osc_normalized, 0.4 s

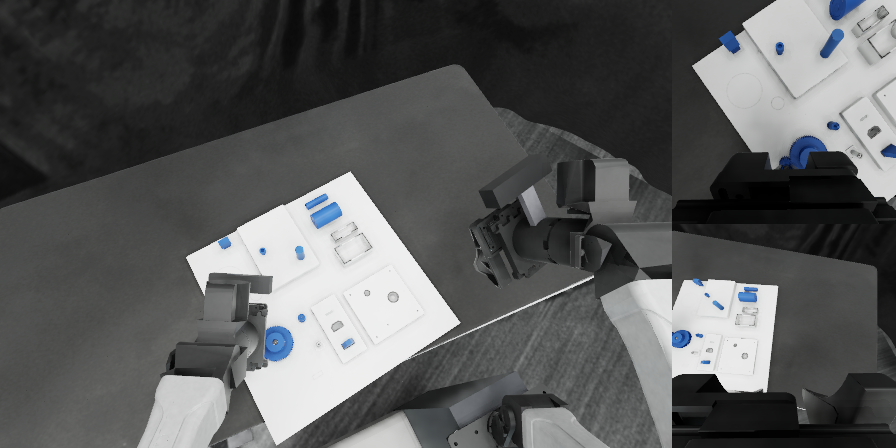R 239 -316 173, 54 11 -83, 18 -98 -1, 59. L 295 91 30, 33 -18 -93, -48 -88 0, 12. Camera 147 0 762, 38 -18 -91, -43 -90 0

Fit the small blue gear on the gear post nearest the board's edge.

[0.000, 0.000, 0.000, 0.000, 0.000, 0.000, -0.61, 0.002, 0.000, 0.002, -0.001, 0.004, 0.009, 0.26]
